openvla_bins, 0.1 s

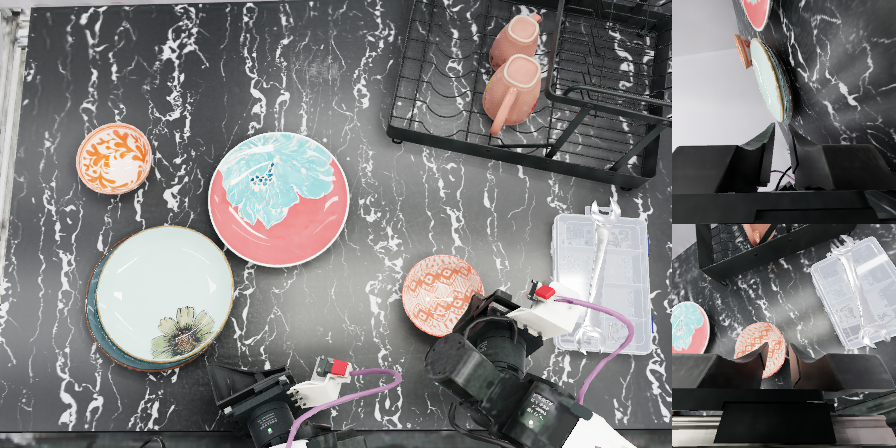R 209 109 915, 24 -67 71, 88 45 13, 35. L -154 205 932, -41 -65 64, 22 61 76, 20. Camera 1025, 0 -25 -97

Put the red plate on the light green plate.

128 128 128 128 128 128 96 129 127 129 129 128 128 52
